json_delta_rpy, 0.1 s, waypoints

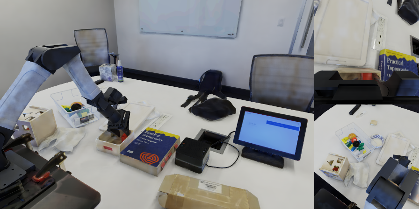R 469 -79 48, 56 -12 -82, 19 -94 27, 50. Camera -145 -630 615, 77 45 -44, 50 -86 0

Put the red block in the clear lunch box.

{"arm": {"position": {"x": 9.2, "y": -3.9, "z": -6.0}, "rotation": {"roll": -0.8, "pitch": -0.6, "yaw": -0.1}}}
